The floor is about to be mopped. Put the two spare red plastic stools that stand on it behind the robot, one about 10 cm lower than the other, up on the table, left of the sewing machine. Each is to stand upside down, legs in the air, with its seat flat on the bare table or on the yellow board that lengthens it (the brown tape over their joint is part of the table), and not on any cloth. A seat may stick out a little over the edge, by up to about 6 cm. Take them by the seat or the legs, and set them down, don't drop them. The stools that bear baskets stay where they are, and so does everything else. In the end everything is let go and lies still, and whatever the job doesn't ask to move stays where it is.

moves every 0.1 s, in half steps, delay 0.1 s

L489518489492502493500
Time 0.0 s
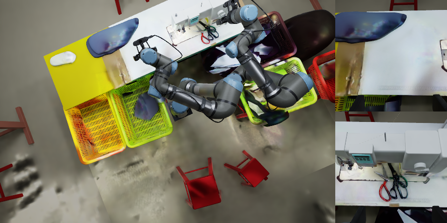C585 R572821421481588543591500542087 L447819367478588542591503541088

L480536480487506484500
L464568450477510472500
L456586430471512463500
L454600401471514459500
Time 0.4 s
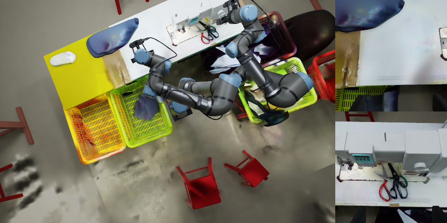C585 R572821421481588543591500542087 L443827362490593534593496538088

L461600389475514458500
L471596373484512464500
L479594370489510468500
L489588365495508474500
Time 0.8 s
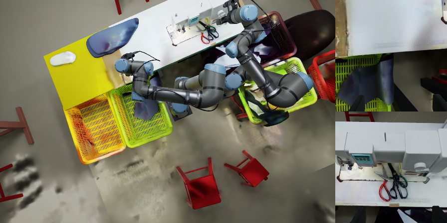C585 R572821421481588543591500542087 L436845342516597520592478532088

L496586364500506477500
L507582364505502482500
L512582363508500486500
L520580362511498494500
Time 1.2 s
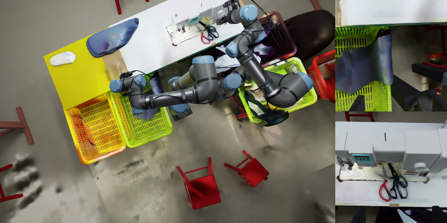C585 R572821421481588543591500542087 L436860317530593520589466529088

L525580362512496496500
L532578365514492503500
L536576366514490508500
L544574367514486514500
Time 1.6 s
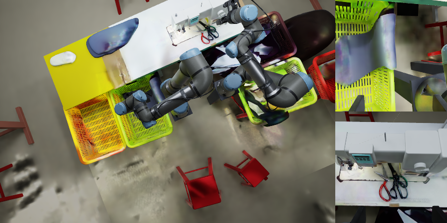C585 R572821421481588543591500542087 L440875292530591528588462529088

L549574367511486517500
L556574369507484522500
L562572372505482526500
L571570375502480529500
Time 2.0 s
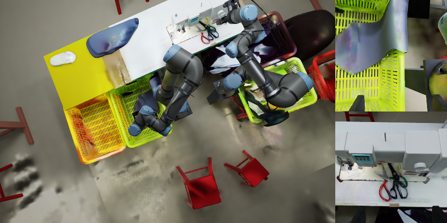C585 R572821421481588543591500542087 L449888268517592536589470535088

L576568379499480530500
L585564383493480529500
L590562387490480531500
L599560392486478531500
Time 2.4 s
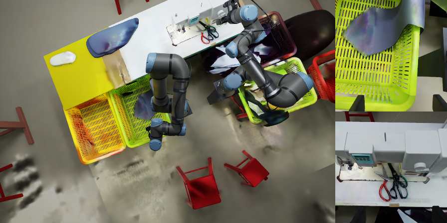C585 R572821421481588543591500542087 L464900247495594535588487546088

L604558396483478532500
L611554399479478533500
L614552402476480534500
L617552406472480534500
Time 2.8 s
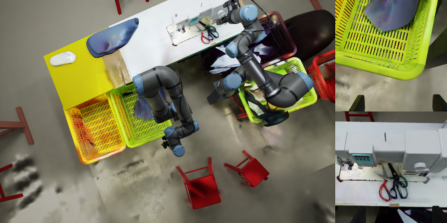C585 R572821421481588543591500542087 L483910228472593522581510558088

L620550409469480535500
L622550410464478533500
L624550410461478534500
L623554412457476533500
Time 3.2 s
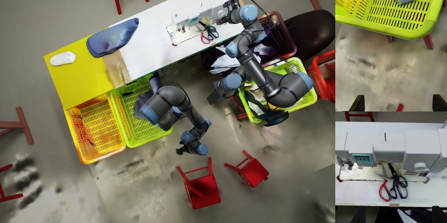C585 R572821421481588543591500542087 L504919211451587499568539563088

L626556416456476532500
L625562419453474529500
L626564422451472528500
L624572427449470528500
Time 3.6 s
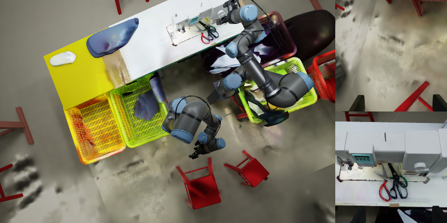C585 R572821421481588543591500542087 L527930196438571467548567556088

L627574431450468526500
L625582436449464521500
L624584438450460519500
L621590446451456518500
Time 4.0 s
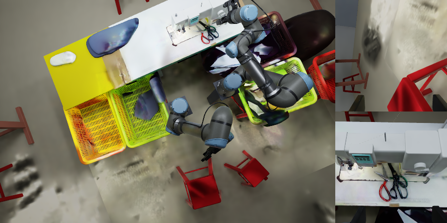C585 R572821421481588543591500542087 L550943183439546435526589539088

L624592449453454516500
L625594458456450513500
L626594462459448512500
L627594469465446508500
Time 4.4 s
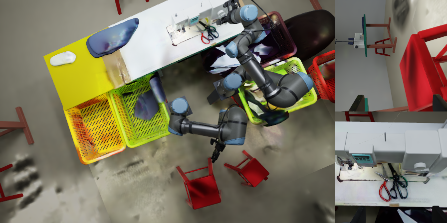C585 R572821421481588543591500542087 L572959174459518411509598516088

L630596475467446507500
L629596481474446505500
L630598485479446505500
L633600489488446504500
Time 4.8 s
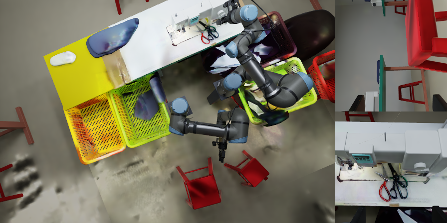C585 R572821421481588543591500542087 L595976170491498400502600498088

L633604493490446505500
L629600498494448504500
L626602501496448505500
L625604503502448505500
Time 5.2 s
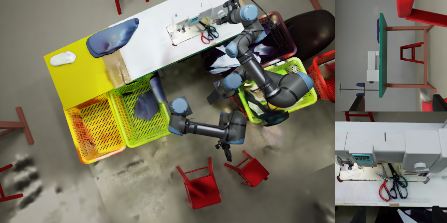C585 R572821421481588543591500542087 L620994169524492403501600493088

L624606507505448504500
L619600509509450504500
L613596513509452504500
L587574512509462504500
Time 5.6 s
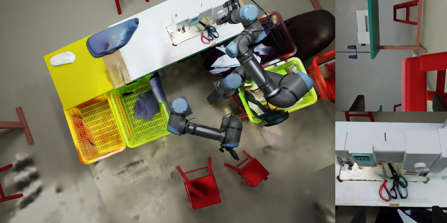C585 R572821421481588543591500542087 L642999170554496416501600496088

L567558510507470503500
L530530505504486501500
L512514502
L496504500
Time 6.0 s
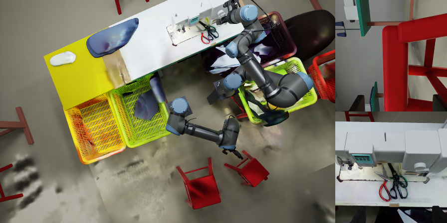C585 R572821421481588543591500542087 L653999172567500426500600500088

hold
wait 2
L513500482
L527496463
L550494436500502500500
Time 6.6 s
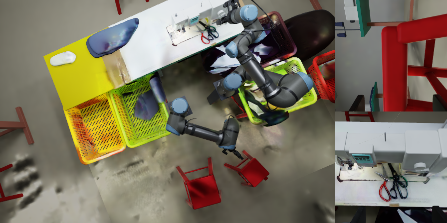C585 R572821421481588543591500542087 L655999170567500426500600500088

L559494424
L561496425
L551498434
L537500454
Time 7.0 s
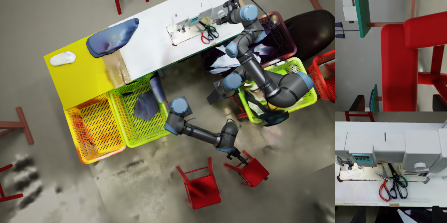C585 R572821421481588543591500542087 L665999158566500425500600500088

L526498465
L510500485500502500460
L504500491500502500460
L498502499500502500460
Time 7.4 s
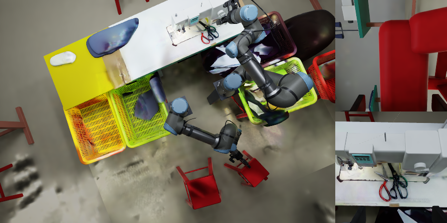C585 R572821421481588543591500542087 L669999152566500425500600500078

L502500501500500500460
L502500501500500500460
L502500501500500500460
L502500501500500500460
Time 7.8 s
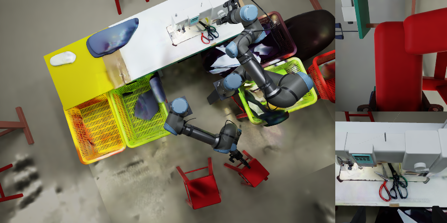C585 R572821421481588543591500542087 L669999152566500425500600500052

L500500500500500500460
hold
L500488500
L500478500
L501452498
L505432498
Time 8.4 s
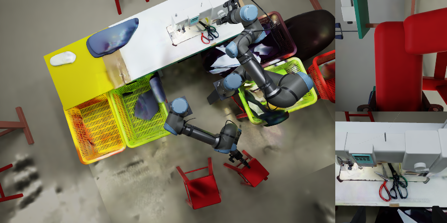C585 R572821421481588543591500542087 L668999152566501425499600500052

L505408498
L505400498
L505408498
L508424497
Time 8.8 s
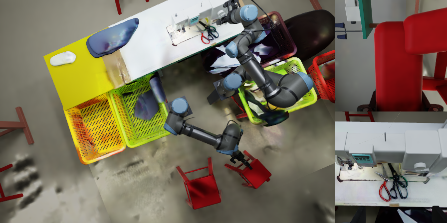C585 R572821421481588543591500542087 L668999152566501425499600500052

L505458498
L505478498
L503492499
L503494499
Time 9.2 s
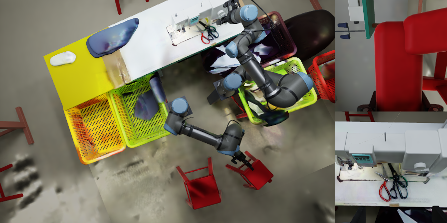C585 R572821421481588543591500542087 L669998152566501425499600500052

L503494499
L503492497
L503494499
L503494499
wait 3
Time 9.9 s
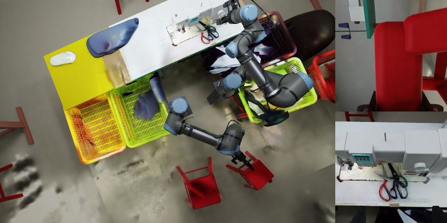C585 R572821421481588543591500542087 L669997152566500425500600500052

hold
L499480502
L501460503502498501490
L496422516506494507490
L494404528510488512490
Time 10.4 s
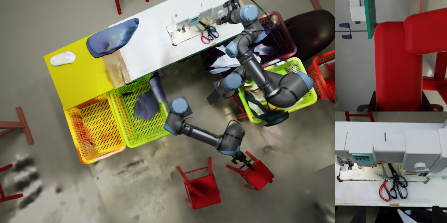C585 R572821421481588543591500542087 L669993153566501425499600501052

L474384552519482522490
L463380569523478528490
L443384587528474534490
L438392594525472535490
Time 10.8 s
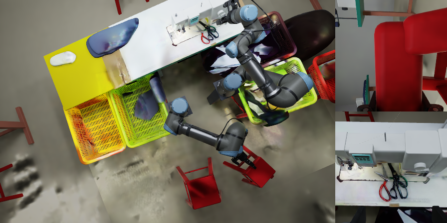C585 R572821421481588543591500542087 L664973162573519434484598511052

L432400600526470538490
L432400600524470539490
L429400597521468540490
L425402596519466539490
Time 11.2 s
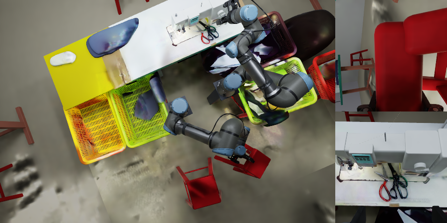C585 R572821421481588543591500542087 L652954180576546453459589521052

L416400590515466540490
L411400586513464539490
L402400576511464538490
L396404570511464538490
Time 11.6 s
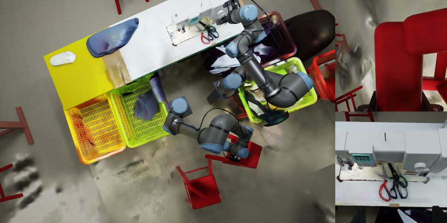C585 R572821421481588543591500542087 L637936196569568475434573517052

L385408555505464538490
L378412545502464539490
L367420529498462538490
L362424520498462538490
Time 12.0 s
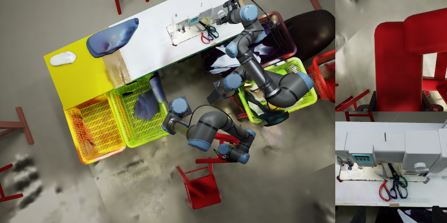C585 R572821421481588543591500542087 L617920206554583491416555501052

L356432507495462536490
L354436502495464536490
L351442492493464534490
L348444489492466531490
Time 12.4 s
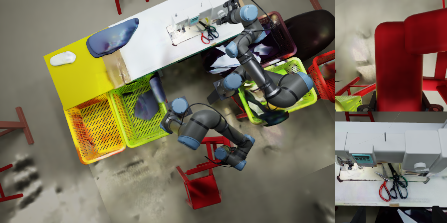C585 R572821421481588543591500542087 L591907208535594499408534479052

L347448486491468529490
L346452488491470529490
L343456490492474527490
L343458491490476526490
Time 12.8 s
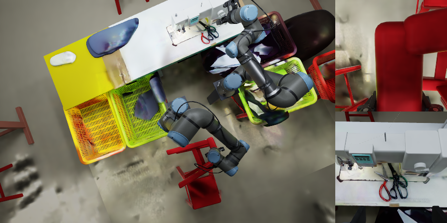C585 R572821421481588543591500542087 L564898205518598499410516459052

L341462495489480524490
L341464497488482525490
L339468501487486523490
L340470503487488523490
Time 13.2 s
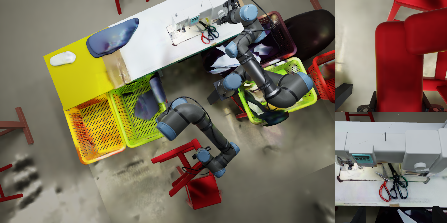C585 R572821421481588543591500542087 L536891204504600493415500448052

L340476510487492523490
L339478513489496524490
L338480522487500523490
L339482524488502521490
